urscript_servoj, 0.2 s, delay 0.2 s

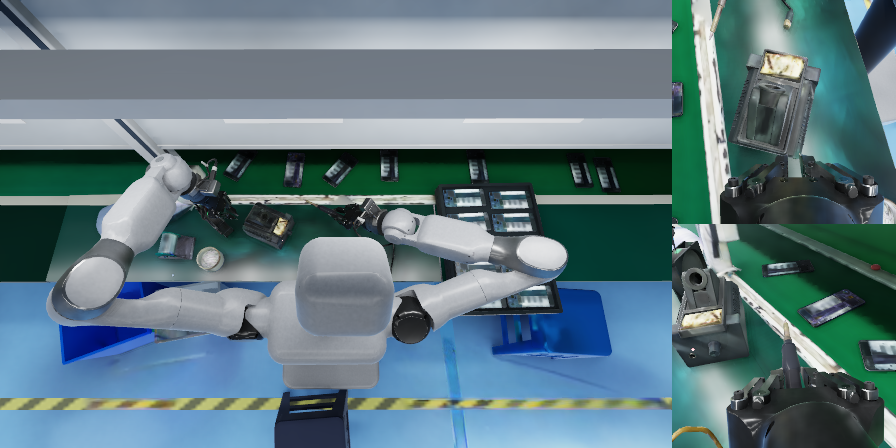R joints -114 -25 75 138 99 -21 9, 366 -11 129, 38 66 -65, 85 -53 -4, 20. L joints 66 46 -23 -107 -59 -10 68, 337 318 170, -6 -30 -95, -98 18 1, 12. Camera -36 -21 1188, 32 0 -95, -1 -100 0
servoj([-1.9940, -0.4351, 1.3076, 2.4116, 1.7274, -0.3732, 0.1520]) # right
rq_move(196) # right
servoj([1.1588, 0.7985, -0.4017, -1.8743, -1.0258, -0.1721, 1.1920]) # left
rq_move(219) # left

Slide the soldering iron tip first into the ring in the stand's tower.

servoj([-1.7650, -0.7442, 1.5144, 2.3294, 2.2485, -0.5701, 0.1885]) # right
rq_move(255) # right
rq_move(222) # left
